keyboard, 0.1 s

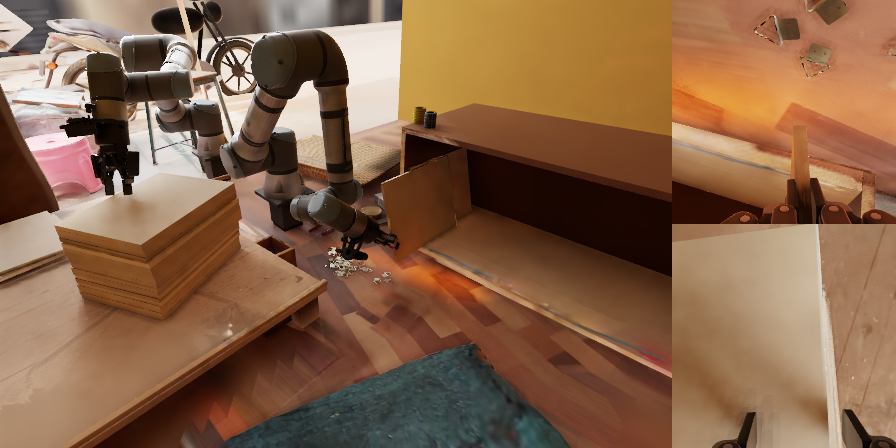R -551 396 894, 2 92 -38, -92 16 36, 61. L 153 656 1020, 67 64 37, -65 27 71, 12. Camera 614, -2 49 87, 100 3 0

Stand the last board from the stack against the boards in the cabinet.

R> d5 s2 x1 L> d2 r1 w3 x12
